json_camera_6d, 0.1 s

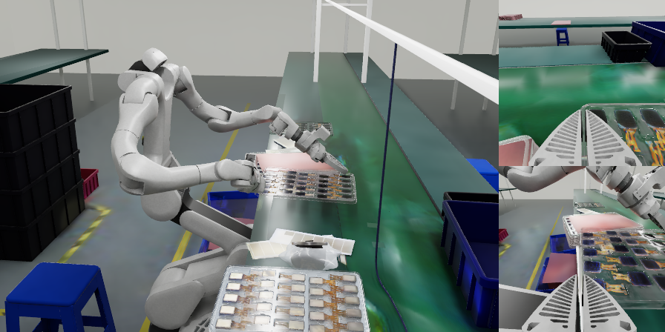R 26 84 1883, 15 18 97, 99 6 -16, 8. L 402 20 2072, 80 60 7, -18 34 -92, 6. Camera 831, 0 -94 -34
{"right": {"position": [0.026, 0.084, 1.883], "rotation": [0.085, -0.982, 0.170, 0.986, 0.058, -0.159], "gripper": 0.008}, "left": {"position": [0.402, 0.020, 2.072], "rotation": [0.573, -0.728, -0.376, -0.175, 0.339, -0.924], "gripper": 0.006}}

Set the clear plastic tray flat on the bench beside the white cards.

{"right": {"position": [0.026, 0.100, 1.862], "rotation": [0.096, -0.981, 0.168, 0.982, 0.066, -0.179], "gripper": 0.000}, "left": {"position": [0.408, 0.034, 2.040], "rotation": [0.563, -0.729, -0.389, -0.198, 0.338, -0.920], "gripper": 0.000}}
